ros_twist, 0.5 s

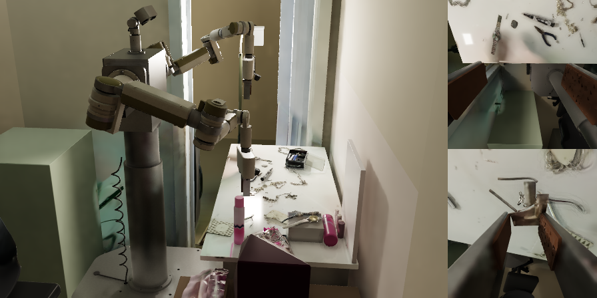R 427 -78 95, 1 0 -100, 27 -96 0, 30. L 404 373 374, -2 0 -100, -2 -100 0, 84. Camera 523 -1775 890, -10 93 -34, 99 11 0

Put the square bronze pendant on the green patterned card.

right_twist: {linear: {x: -0.132, y: -0.243, z: 0.010}, angular: {x: 0.01, y: 0.00, z: -0.49}}
right_gripper: {position: 0.025}
left_twist: {linear: {x: 0.000, y: 0.000, z: 0.000}, angular: {x: 0.00, y: 0.00, z: 0.00}}
left_gripper: {position: 0.084}
